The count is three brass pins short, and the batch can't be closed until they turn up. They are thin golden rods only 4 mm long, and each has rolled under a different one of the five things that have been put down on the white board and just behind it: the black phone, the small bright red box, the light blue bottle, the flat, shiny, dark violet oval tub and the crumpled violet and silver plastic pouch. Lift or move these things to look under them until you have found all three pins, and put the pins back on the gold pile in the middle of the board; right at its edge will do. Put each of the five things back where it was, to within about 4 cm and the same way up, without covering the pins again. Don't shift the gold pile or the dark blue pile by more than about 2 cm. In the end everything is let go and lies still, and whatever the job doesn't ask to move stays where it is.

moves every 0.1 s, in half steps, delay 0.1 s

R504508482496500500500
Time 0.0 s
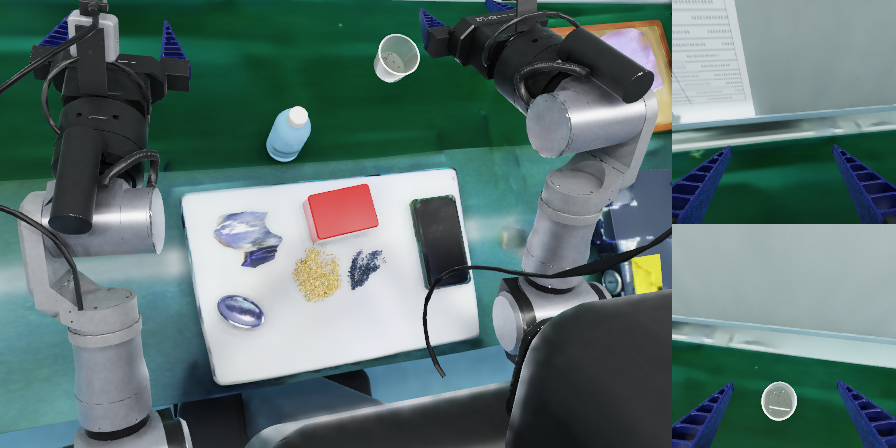C572 R585660361476556579596500530104e613652253 L478666343499530595600497502103e489658213

R508518463492500497500
R512534431482502496500e541504478
R516542409472504495495e553502478
R521548398465502490500
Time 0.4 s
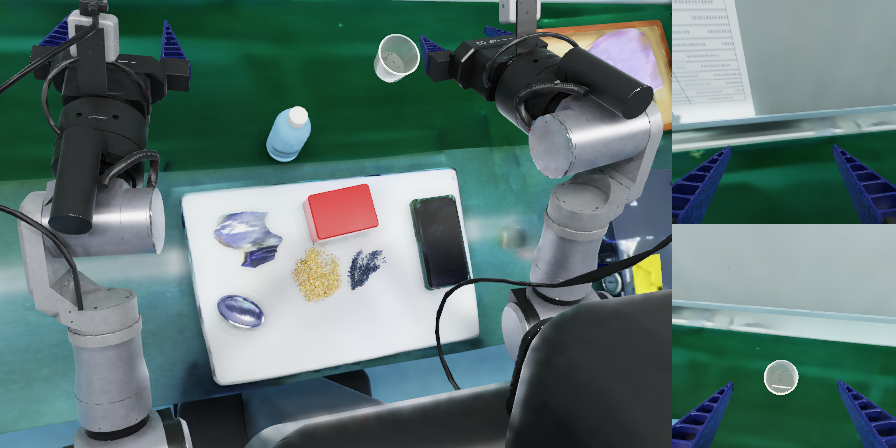C572 R588665350478564573596501528103e617653251 L478666343499530595600497502103e489658213

R518548395461502490500
R520548396459504489500e532490505
R520546396457506489500e601456529
R524548394455504485500
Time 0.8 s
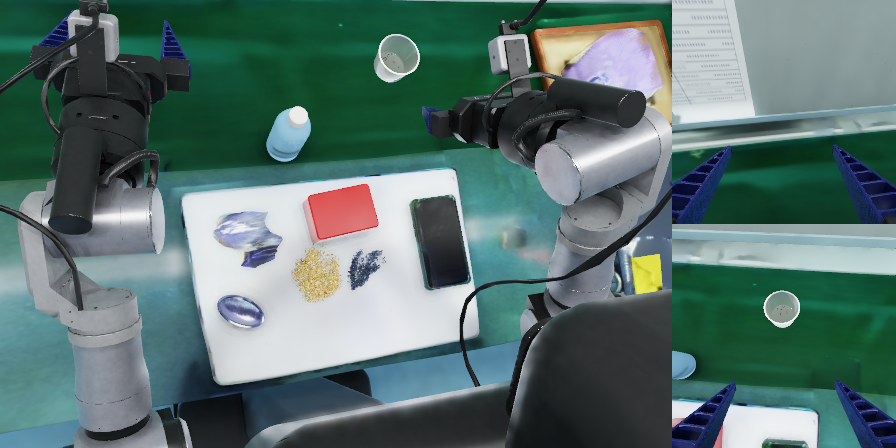C572 R592675328485585551597504523099e626650250 L478666343499530595600497502103e489658213

R528550394454502483500
R526550394455502485500e575430532
R528548396459502487500
R523548400465502490500
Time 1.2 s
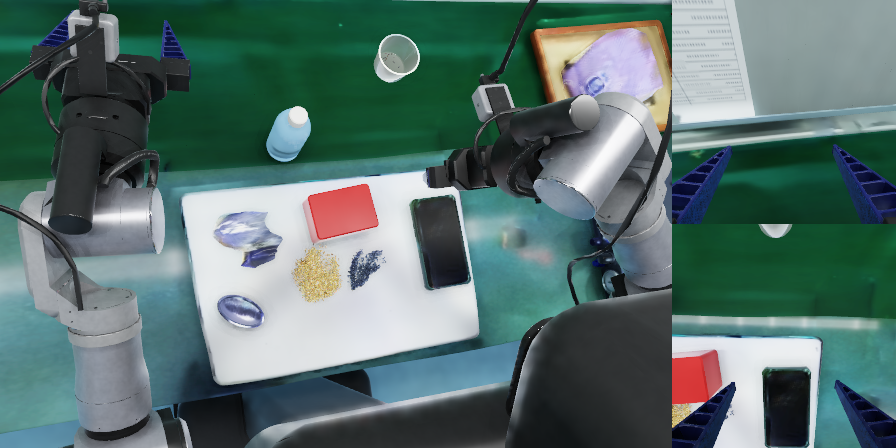C572 R596686305494598521598502519099e646637257 L478666343499530595600497502103e489658213

R523546400469504491500e525486489
R519536422479502494500e525484489
R512526447488500497500
R505512472494500499500
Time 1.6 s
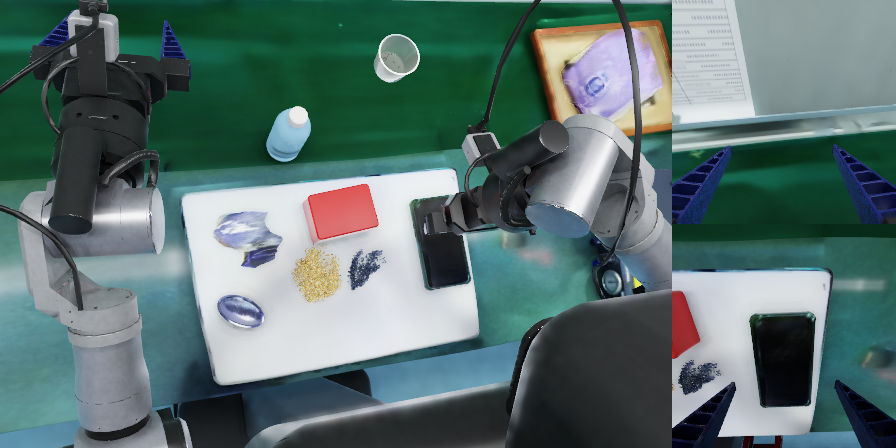C572 R600694288500600502599500517099e651633256 L478666343499530595600497502103e489658213

R501504490e506492503
Re505492507
hold
hold
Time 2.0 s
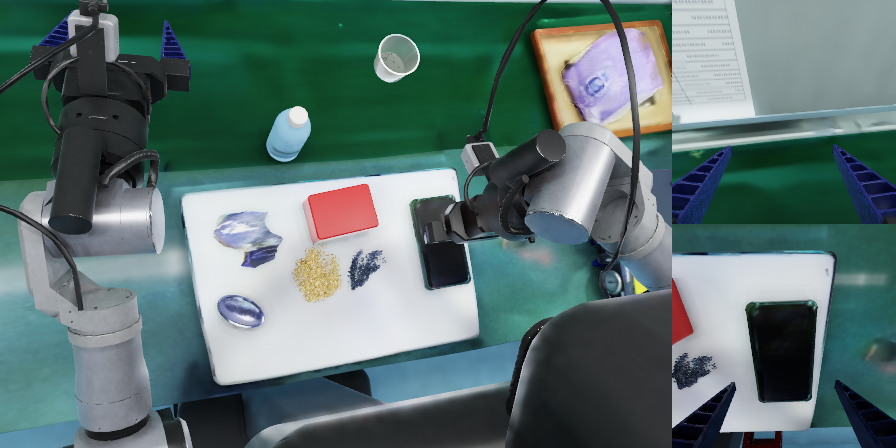C572 R601695285500600500599500517099e653633255 L478666343499530595600497502103e489658213

hold
R498518496
R499538490500498500500
R502548486e510490499
R501548488e511484507
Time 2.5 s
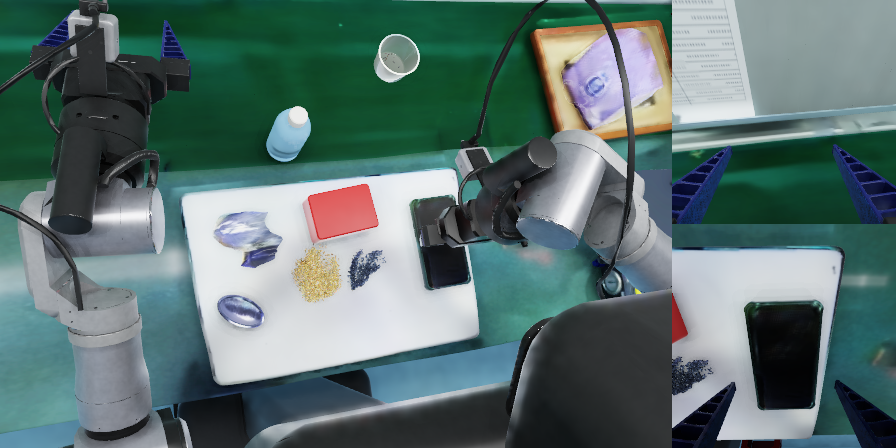C572 R600700284499600501598501518099e653633254 L478666343499530595600497502103e489658213

R505540494
R502536498
R502520500
R502506498e501492508
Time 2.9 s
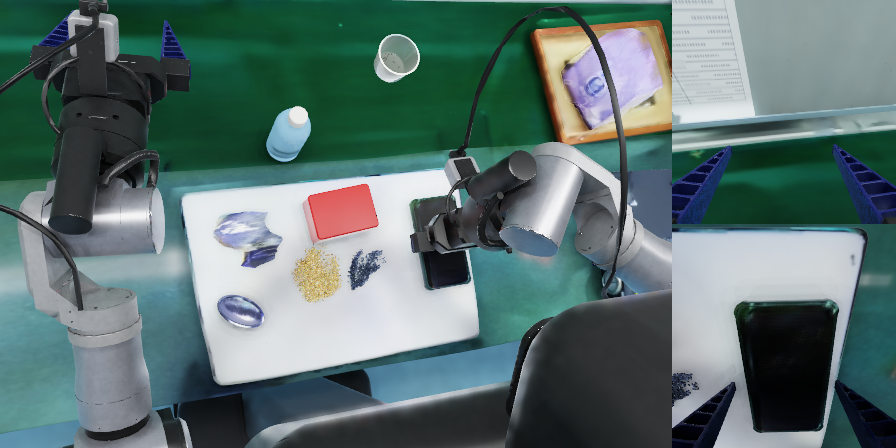C572 R600707284500600501598500518099e654632254 L478666343499530595600497502103e489658213

Re503492508
hold
hold
R500504500
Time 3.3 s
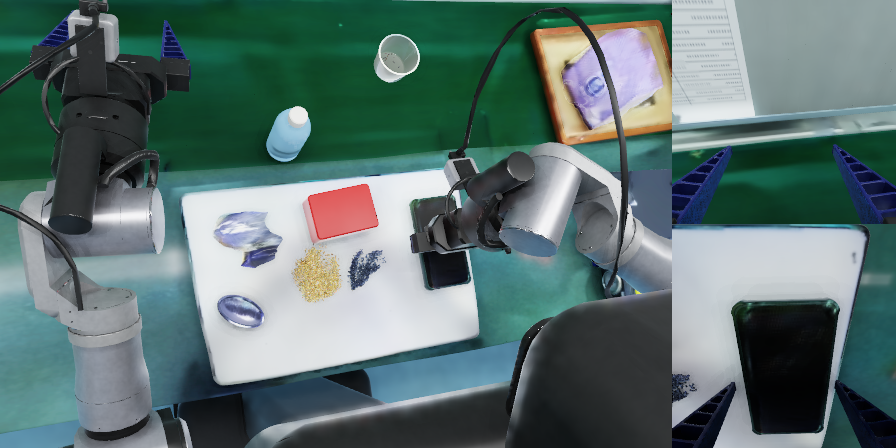C572 R600708283500600500598500518099e654631255 L478666343499530595600497502103e489658213

R500508500
R502510500
R502508498e505488511
R500508498e504486515
R502508502
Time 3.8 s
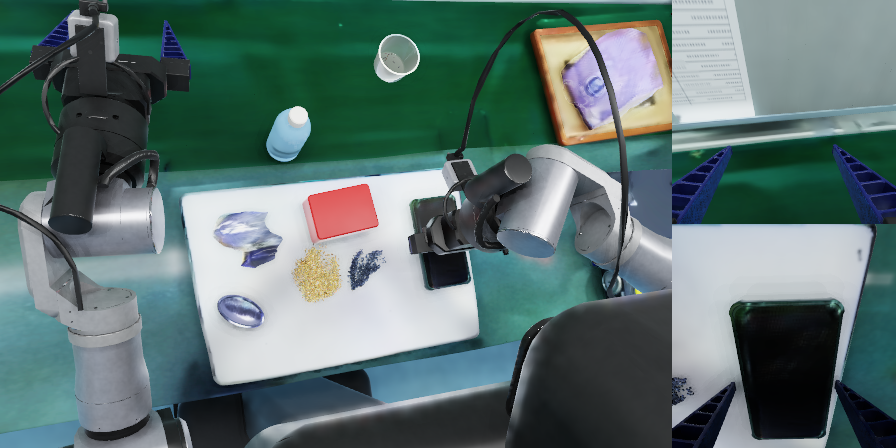C572 R600709283500600500598500518099e654630255 L478666343499530595600497502103e489658213

R500500500
hold
R500498500
hold
R500498500500500500460
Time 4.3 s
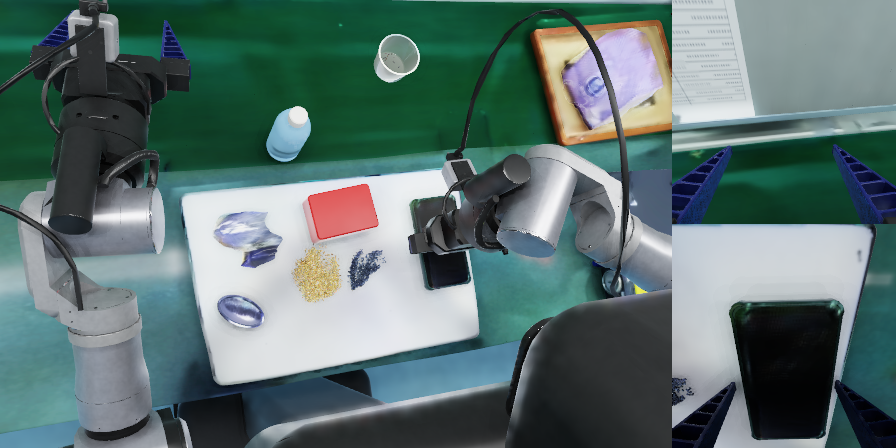C572 R600709283500600500598500518099e655630256 L478666343499530595600497502103e489658213

R502498500500498498460
R502498500500500498460
R500498500500500500460
R500500500500500500460
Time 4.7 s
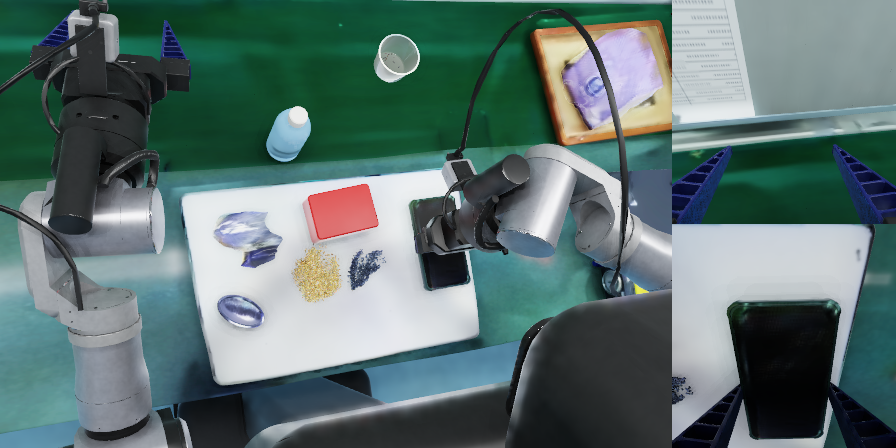C572 R601709283500600500598500518081e655629256 L478666343499530595600497502103e489658213

R500500500500500500460
R502480502
R504460504
R525468529
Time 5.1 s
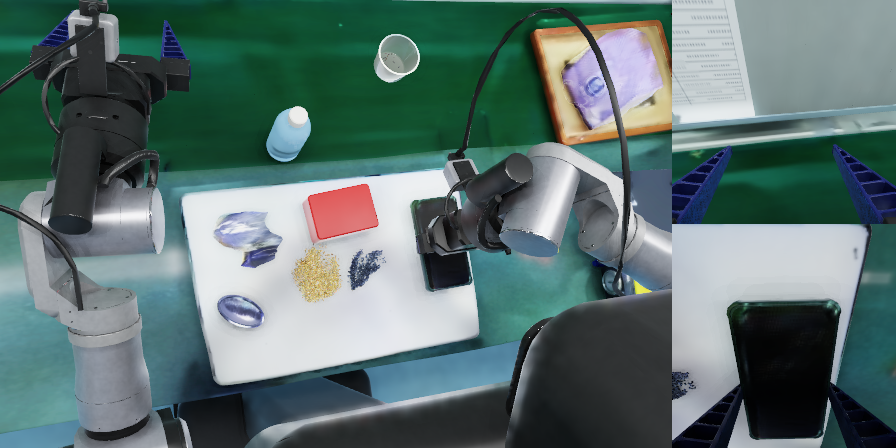C572 R601706283500600500598500518081e655628257 L478666343499530595600497502103e489658213

R547486547
R569496566e525456509
R576498575e521458510
R584500580
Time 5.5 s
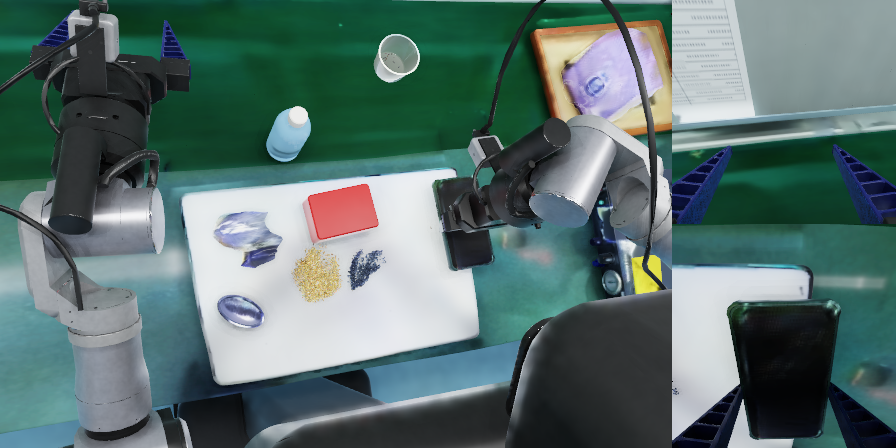C572 R611703293500600500598500519081e659622258 L478666343499530595600497502103e489658213

R582500577
R566498562
R549498548
R523500525
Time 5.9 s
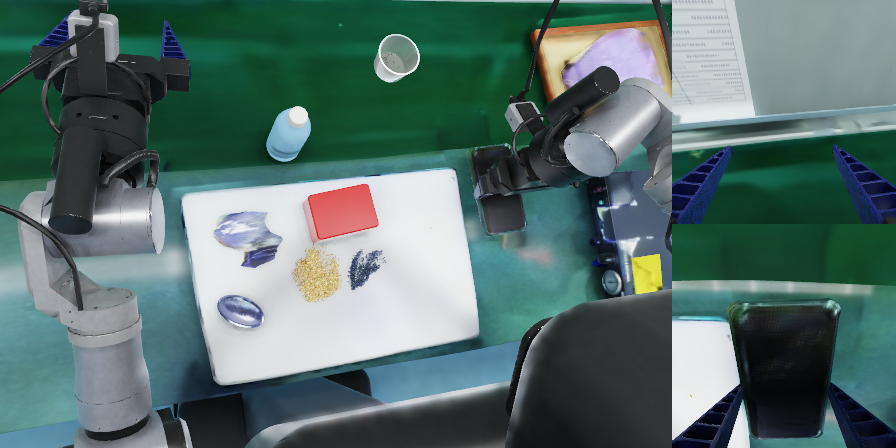C572 R626703307500600500598500519081e661617260 L478666343499530595600497502103e489658213

R509498509
hold
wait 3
R500482500
R500466500
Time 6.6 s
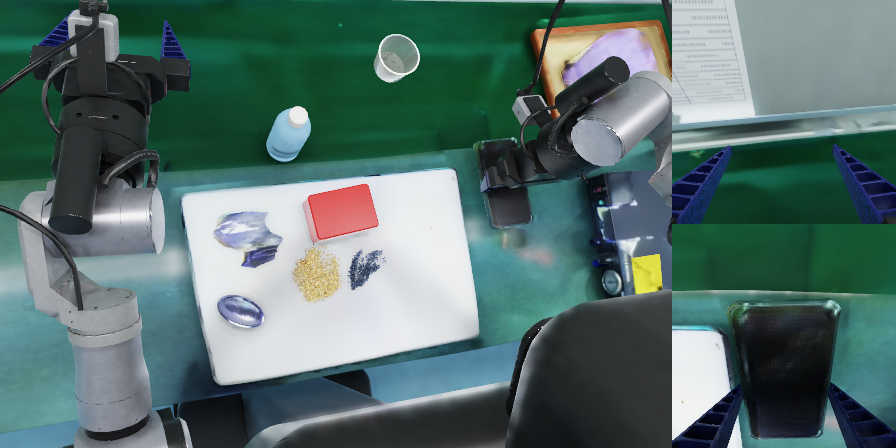C572 R628703309500600500598500518081e661616261 L478666343499530595600497502103e489658213

R500486502
R500512502
R500542498
R502560498
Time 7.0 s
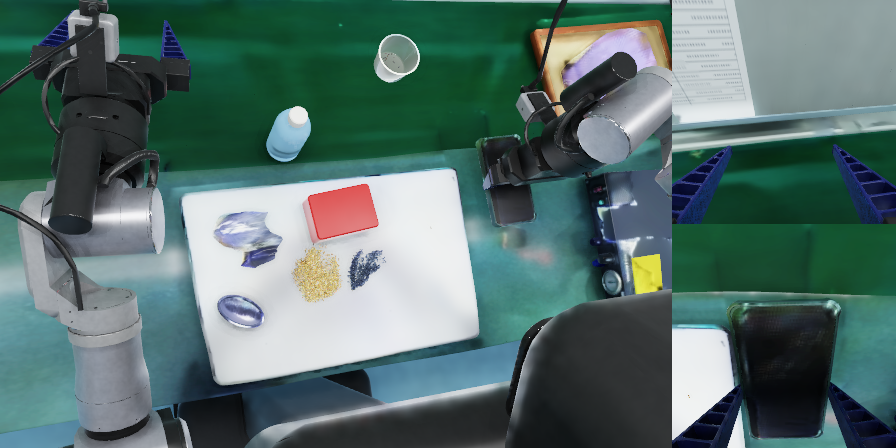C572 R628702309500600501598500518081e661616261 L478666343499530595600497502103e489658213

R501554494
R502540496
R502530498
R502526496
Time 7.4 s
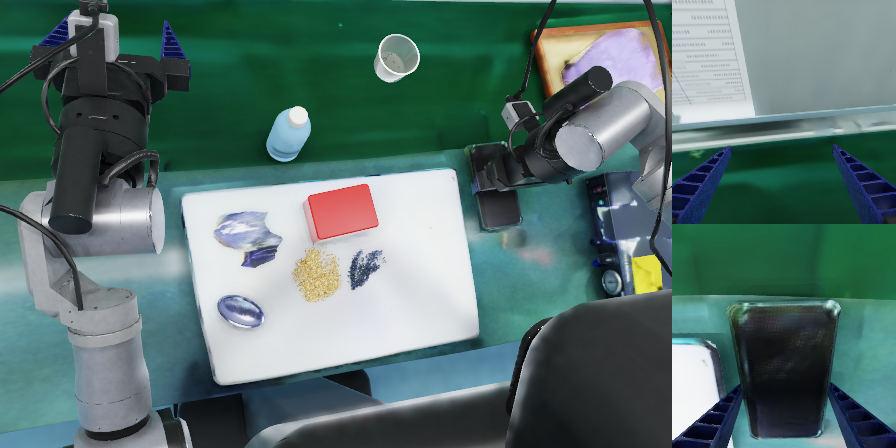C572 R628711309500600501598500518081e658620261 L478666343499530595600497502103e489658213

R502516496500500500519
R500506496498500500519
R502502498498500500516
hold
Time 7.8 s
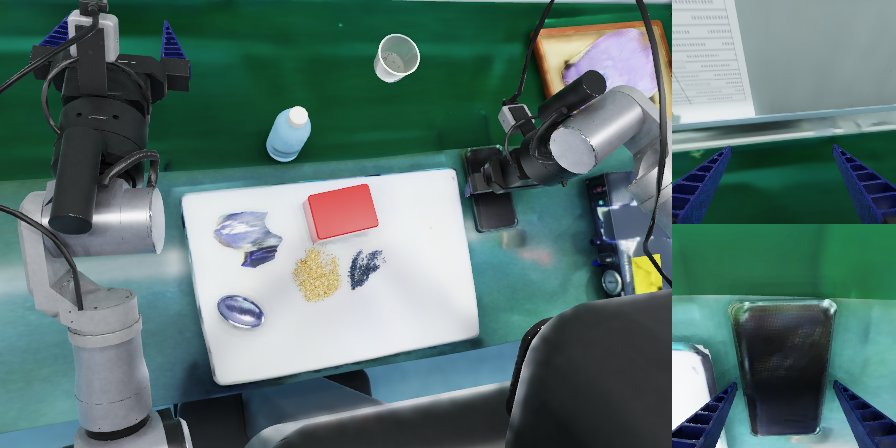C572 R628714309500600500598500518097e658622260 L478666343499530595600497502103e489658213

hold
hold
R498480498
R498460498
R477454489502510498460
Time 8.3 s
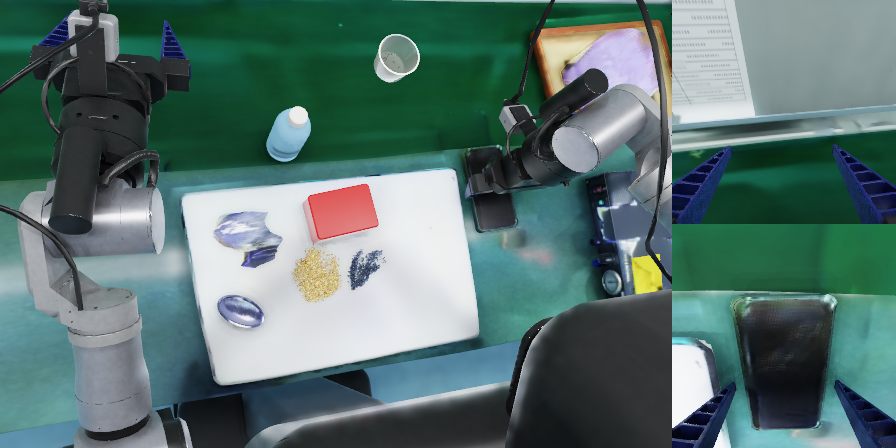C572 R628711308500600499598500518099e658621260 L478666343499530595600497502103e489658213

R454460475502522498460
R430478458500542500460
R419490451500560500460
R410494444502562502463
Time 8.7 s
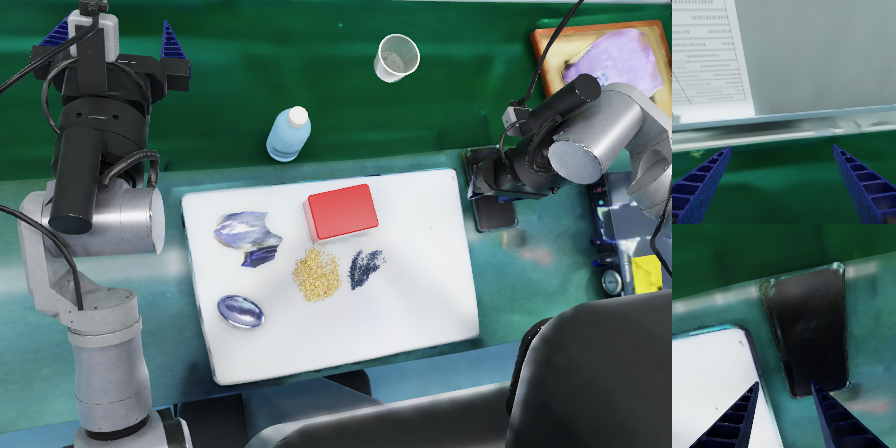C572 R617705302501600500600499491045e658621260 L478666343499530595600497502103e489658213

R413494446502564502479
R425496453500548502494
R436496461500532500500
R464512476500516500500
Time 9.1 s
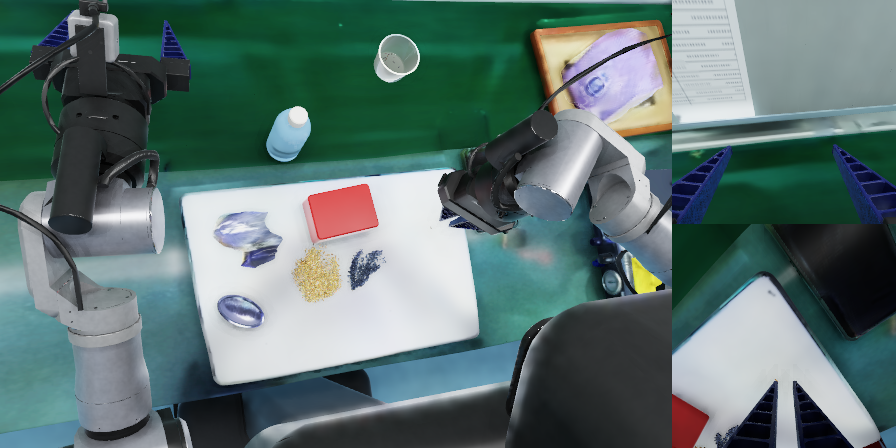C572 R600704292500600500587500451017e654629258 L478666343499530595600497502103e489658213

R485526490
R500520498e501494506
R500506498e503490508
hold
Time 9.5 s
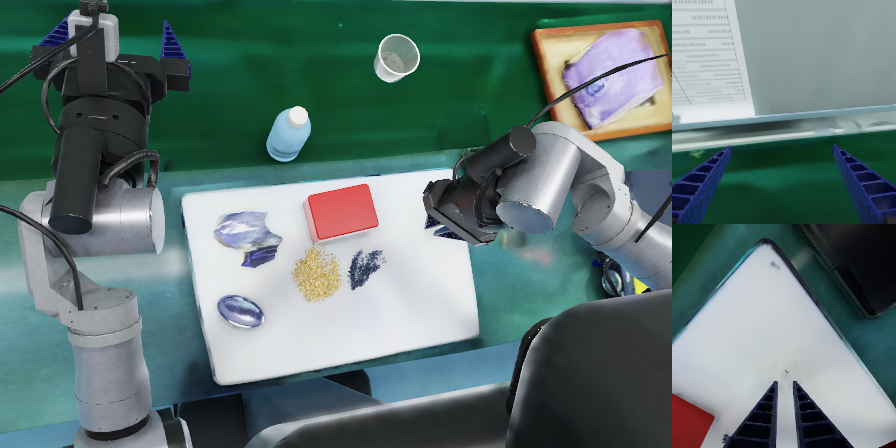C572 R597707290500600500585500447017e652631258 L478666343499530595600497502103e489658213

hold
R504508502
R506514503
R504514500
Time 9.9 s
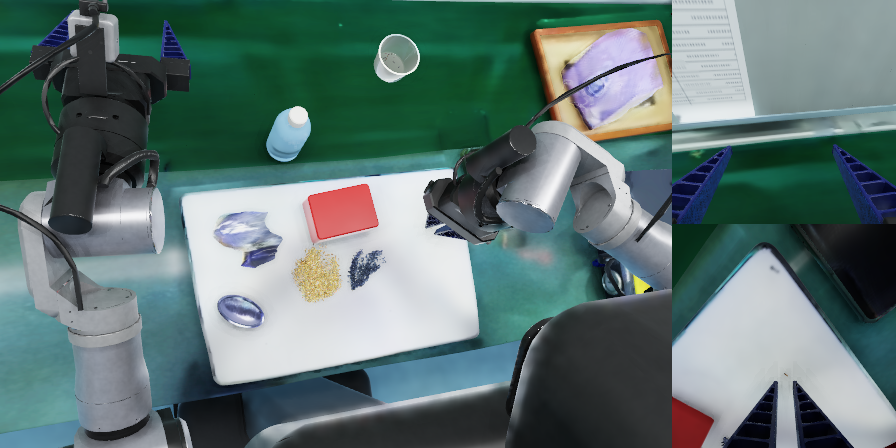C572 R597708290500600500585500447017e652631258 L478666343499530595600497502103e489658213

R502512500
R500508500
R500504500
R502504500e501494506
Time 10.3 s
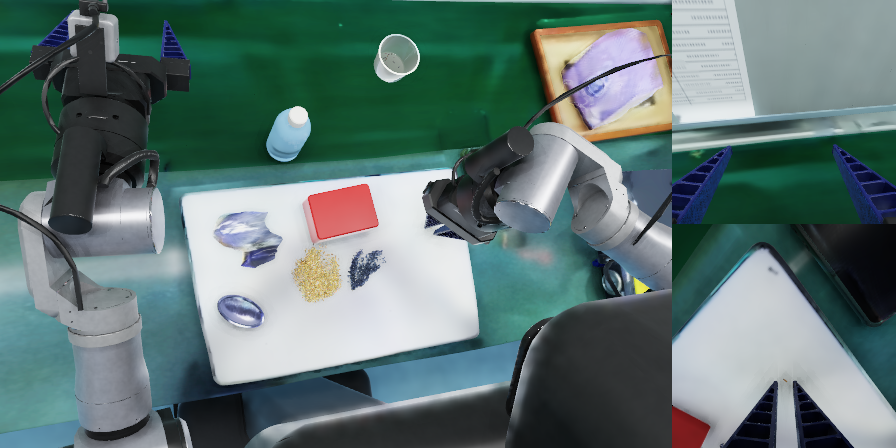C572 R597709290500600500585500448017e652631258 L478666343499530595600497502103e489658213

R502504500e502494504
R502504500
R502504500
R502504500
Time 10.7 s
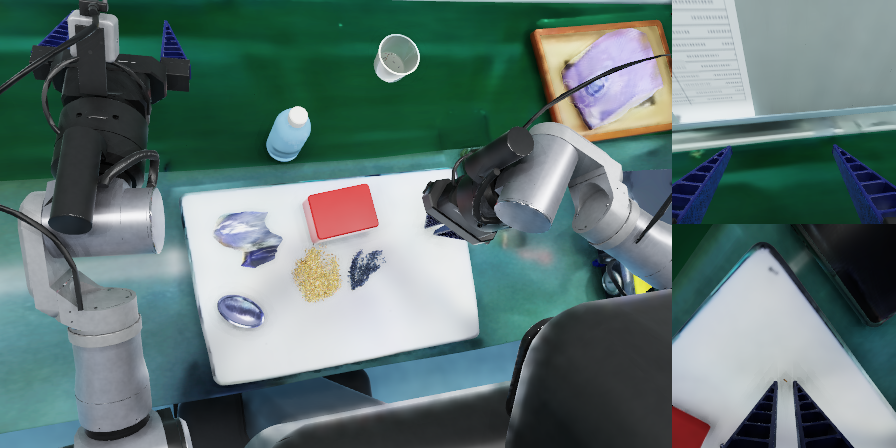C572 R597709290500600500585500448017e652630258 L478666343499530595600497502103e489658213

R502504500
R502500500
R502496500
R502496502
R502498504
R502502504
R502506502
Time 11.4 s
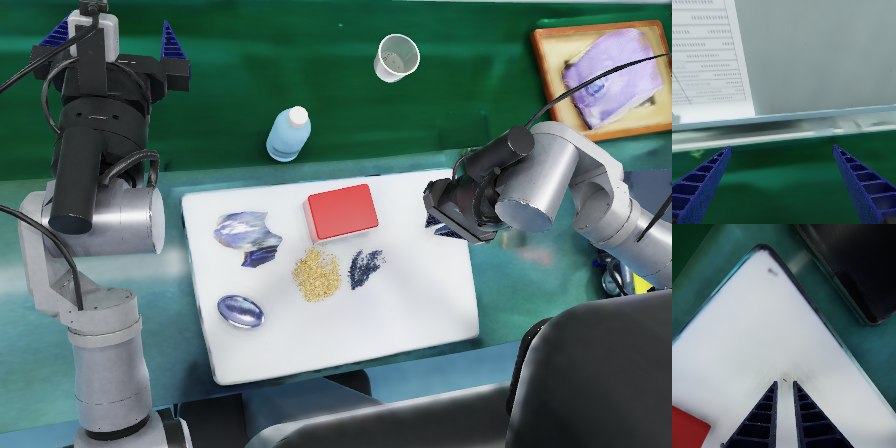C572 R598709290500600500585500447017e652630259 L478666343499530595600497502103e489658213

R500504502
Re501494506
Re501494506
hold
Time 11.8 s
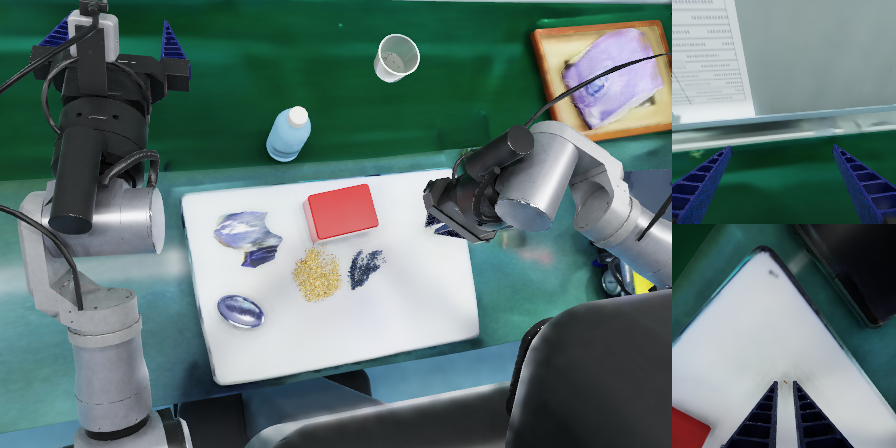C572 R598709291500600500585500448017e653630259 L478666343499530595600497502103e489658213

hold
hold
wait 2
R500504500500502500483
R500504500500502500483
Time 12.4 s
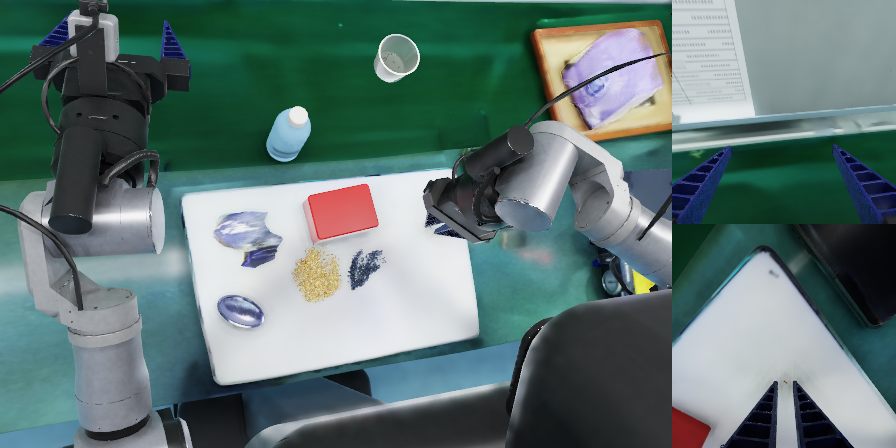C572 R598709291500600500585500448011e653629259 L478666343499530595600497502103e489658213

R502504500500500500495
R502500498
hold
hold
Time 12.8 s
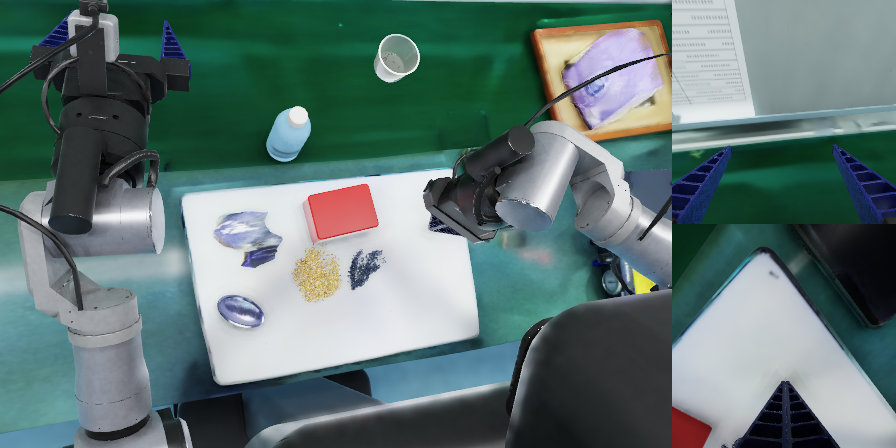C572 R598709291500600500585500447003e653629259 L478666343499530595600497502103e489658213

hold
hold
R500482498
R498462498
R469470493
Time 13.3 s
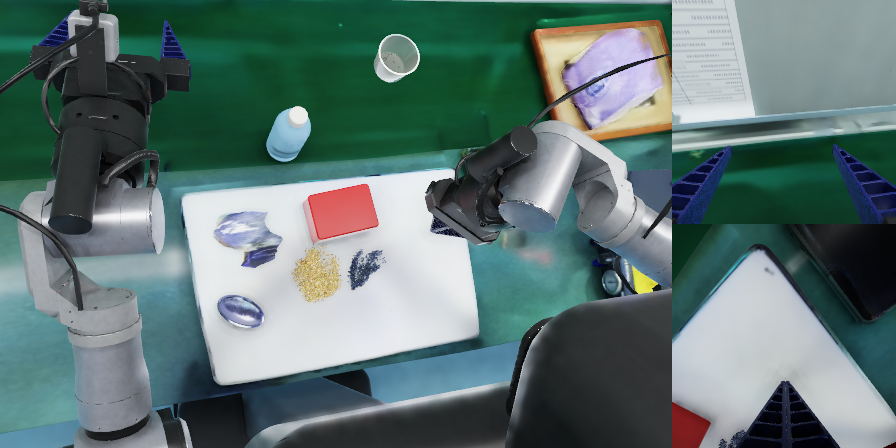C572 R598707290500600499585500447003e652629260 L478666343499530595600497502103e489658213

R444486482
R415496465
R402498459e436526537
R392500454e425522542
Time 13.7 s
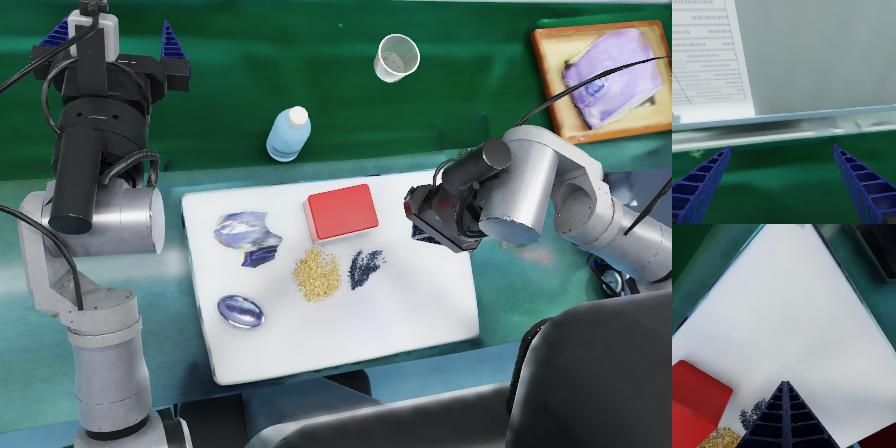C572 R585704285500600500584500446003e645633263 L478666343499530595600497502103e489658213

R396500456
R394502454
R396502456
R415504465e422500530
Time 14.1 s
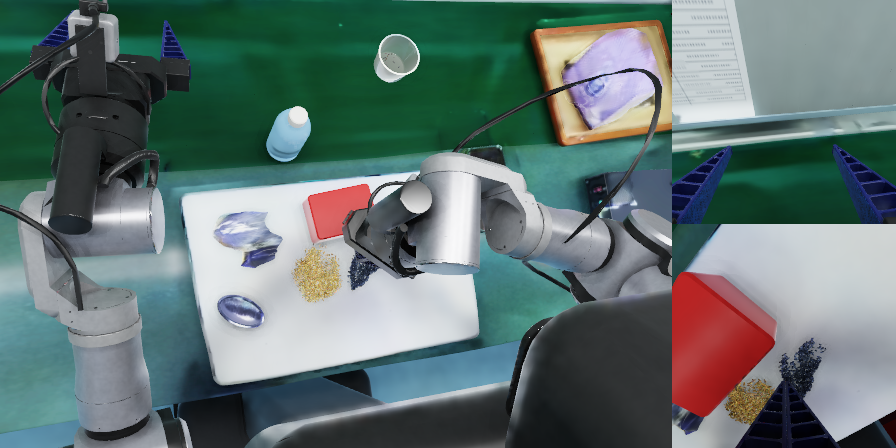C572 R562704275500600500585500447003e629638269 L478666343499530595600497502103e489658213

R435504473e438486533
R467516488
R487526494
R500518500
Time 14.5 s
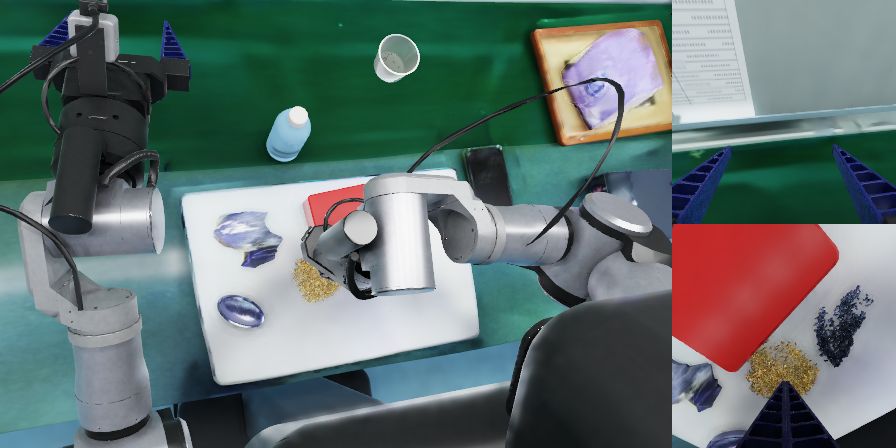C572 R551706270500600500585500447003e617638273 L478666343499530595600497502103e489658213

R498506498e497490510
Re499490512
R502500504
hold
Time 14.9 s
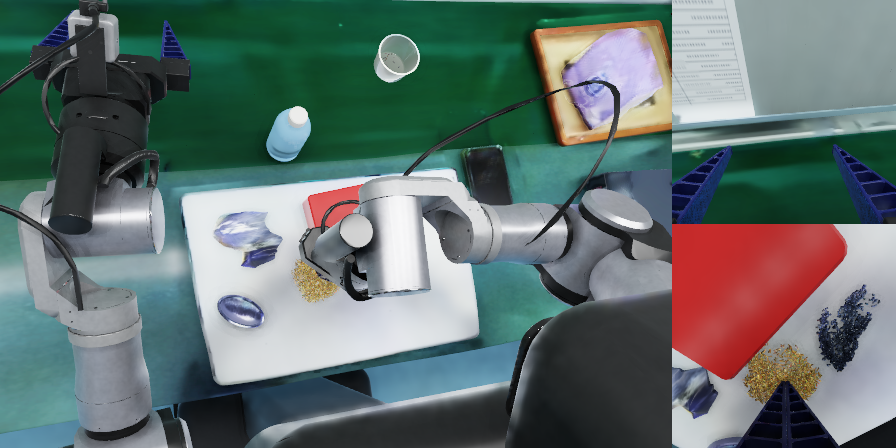C572 R551707270500600500585500447003e617637274 L478666343499530595600497502103e489658213

hold
R498500502500500500514
R498500502500500500509
R498500500500500500505
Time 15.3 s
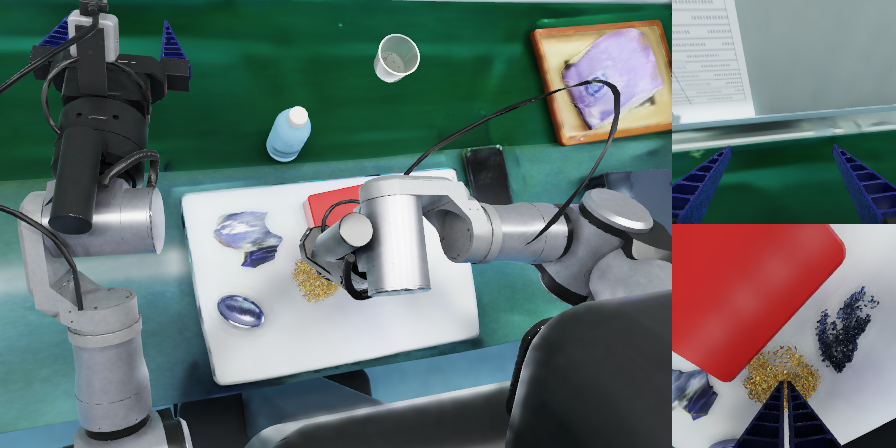C572 R551707270500600500585500447009e617637274 L478666343499530595600497502103e489658213

Re499488512
Re499488512
R504500502
hold
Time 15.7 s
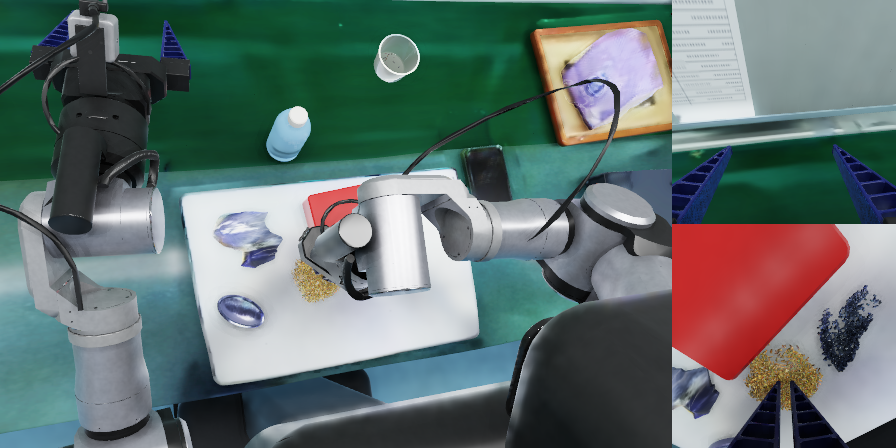C572 R551707270500600500585500447012e617636275 L478666343499530595600497502103e489658213

hold
hold
R502480500500500500540
R504460498500500500540
R536462502500492500540
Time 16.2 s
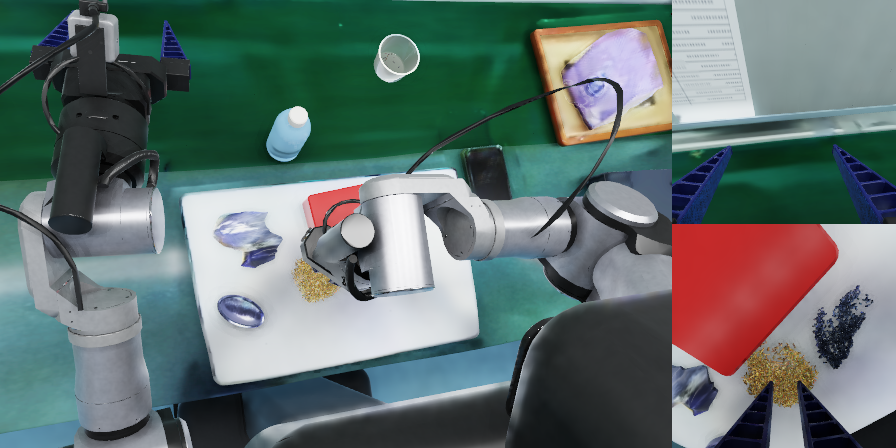C572 R552705270500600500585499447035e619634276 L478666343499530595600497502103e489658213

R568472501500484500540e566454519
R601476499500478500540e597442511
R617474499502472500526
R623476499500474500510
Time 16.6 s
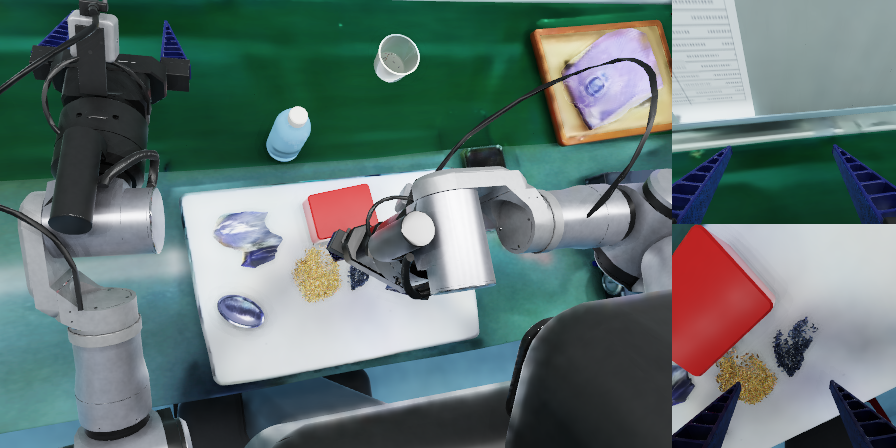C572 R568699270501600500591500459093e633625278 L478666343499530595600497502103e489658213

R620478503500474502500
R620486523500472500500
R617494537498472500500
R608506560500474500500
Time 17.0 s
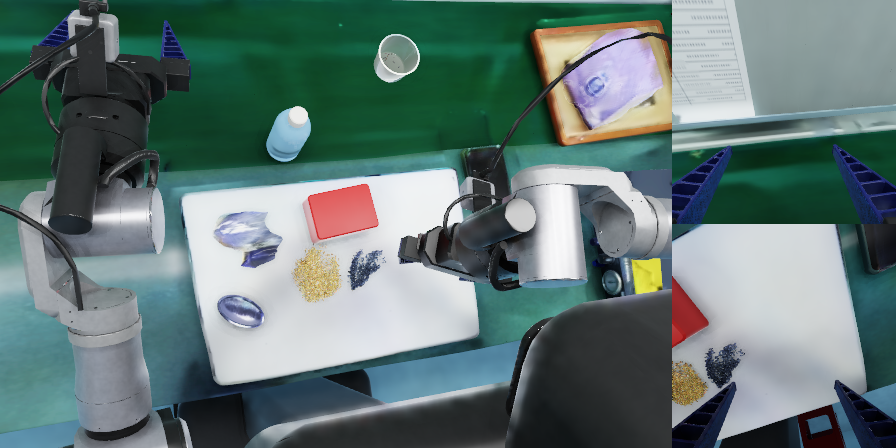C572 R594695273500600500598500481099e656611270 L478666343499530595600497502103e489658213

R602514576500474498500
R591522588500476498500
R580528599502478500500e507500491
R573530601502480500500e496514502
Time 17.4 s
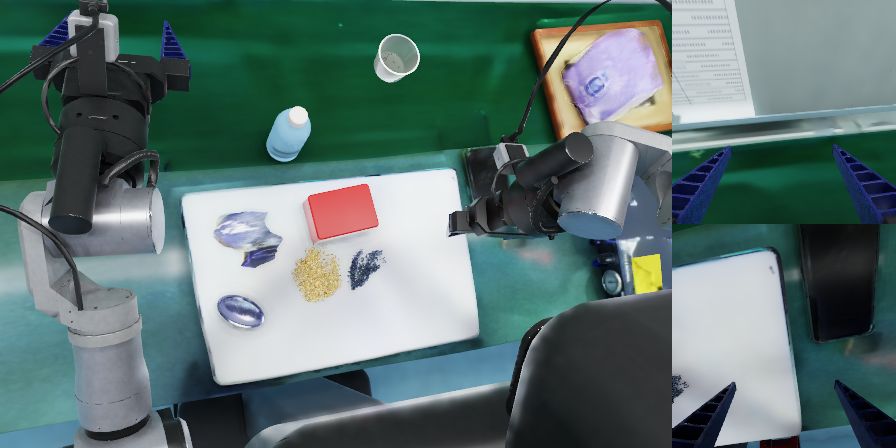C572 R614699289500600500600500503099e663601265 L478666343499530595600497502103e489658213

R570532596500480500500
R554524578500486500500
R540516557500492500500
R519508528
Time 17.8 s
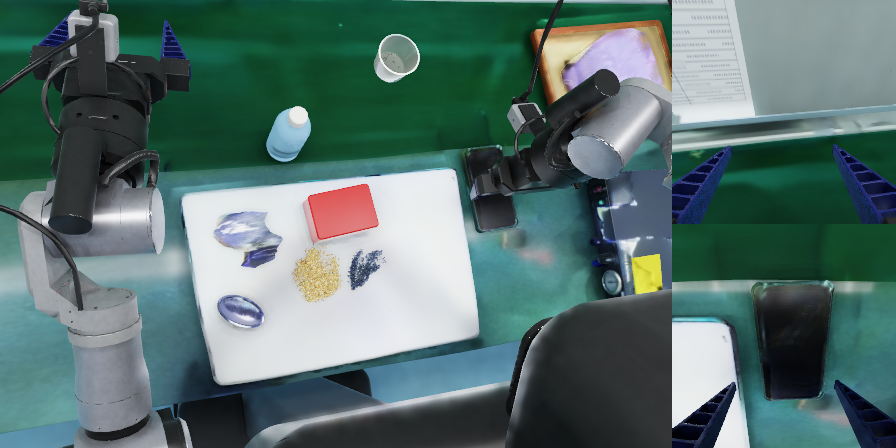C572 R626704307500600500598500518099e662604266 L478666343499530595600497502103e489658213

R505502509
hold
hold
R494514503500498500500
R491528505500496500500
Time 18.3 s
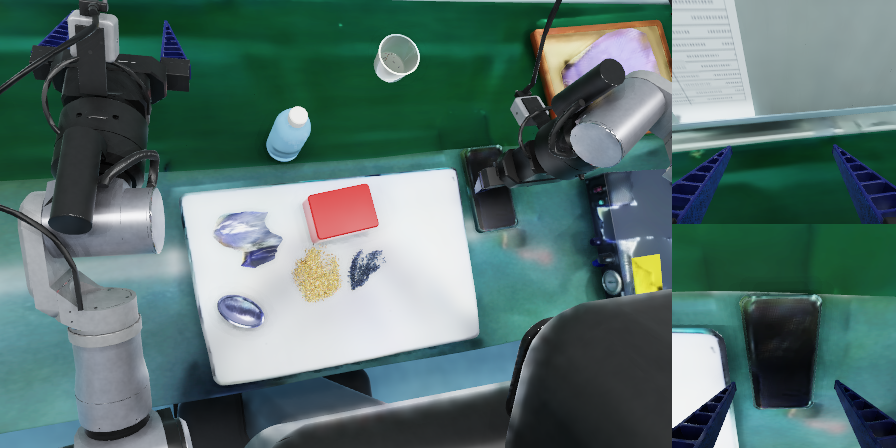C572 R628705309500600500598500519099e661605267 L478666343499530595600497502103e489658213

R496532504
R500530502
R502528500
R502526500
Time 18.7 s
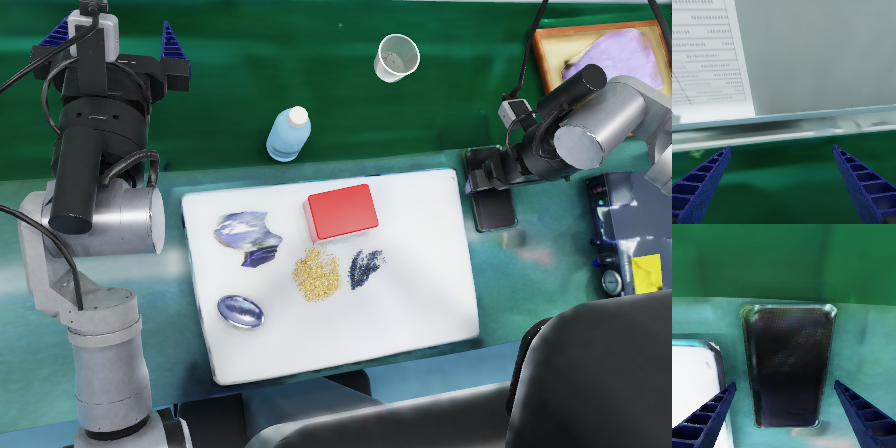C572 R627711310500600500598500520099e659608268 L478666343499530595600497502103e489658213

R502514500500500500460
R502506498500500500460
R502502500500500500460
R500502500500500500460
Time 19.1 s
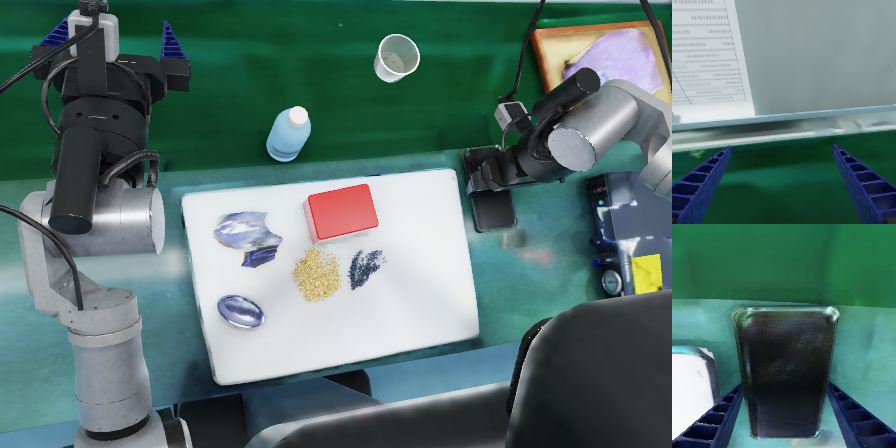C572 R627714310500600500598500521081e658610268 L478666343499530595600497502103e489658213

R500502500500500500460
R500502500500500500460
R498478498
R498456498
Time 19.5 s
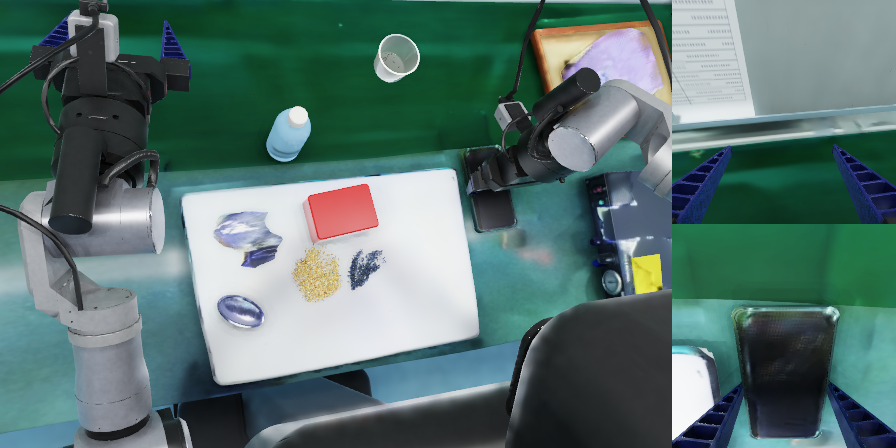C572 R627713310500600500598500521081e658609268 L478666343499530595600497502103e489658213

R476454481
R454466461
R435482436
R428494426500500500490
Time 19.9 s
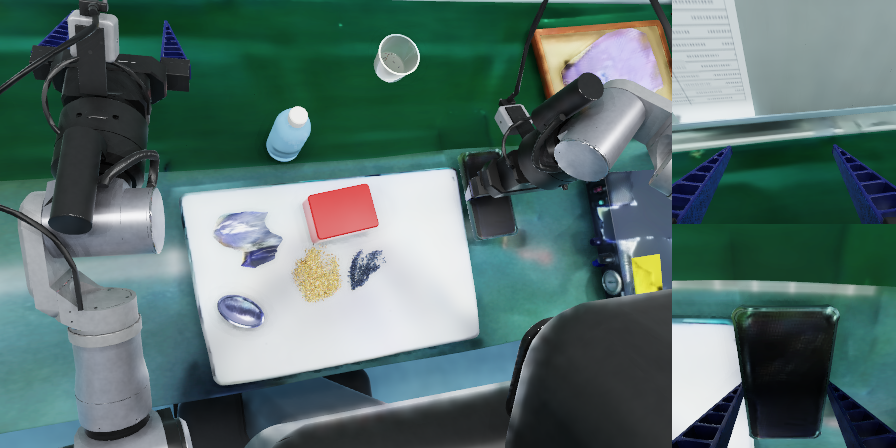C572 R621706304500600500598500519081e660606267 L478666343499530595600497502103e489658213

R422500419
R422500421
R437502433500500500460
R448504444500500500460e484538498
